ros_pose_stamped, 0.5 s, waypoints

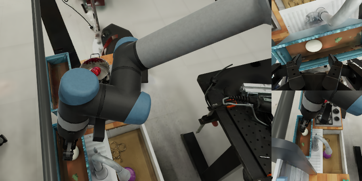R 804 -95 315, 30 1 -95, 21 98 8, 59. Camera 671 174 952, -14 -53 -84, -97 25 0
pose: {position: {x: 0.8044, y: -0.0953, z: 0.3147}, orientation: {x: 0.109, y: 0.982, z: 0.022, w: 0.152}}
gripper: {position: 0.0593}

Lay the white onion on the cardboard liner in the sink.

pose: {position: {x: 0.8086, y: -0.0954, z: 0.2631}, orientation: {x: 0.125, y: 0.990, z: 0.007, w: 0.065}}
gripper: {position: 0.0592}
